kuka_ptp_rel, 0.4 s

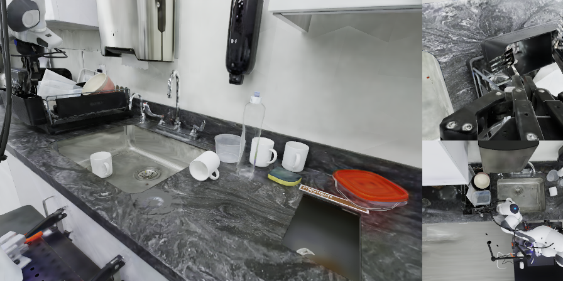R joints 27 1 28 -124 22 147 49, 344 536 370, 6 45 -89, 18 87 45, 5. Camera 7 -455 503, 80 48 -36, 54 -84 8

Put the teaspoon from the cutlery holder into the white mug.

PTP_REL {A1 -1.71, A2 0.91, A3 0.07, A4 17.35, A5 -11.70, A6 -24.49, A7 9.95}
GRIP(0.1)
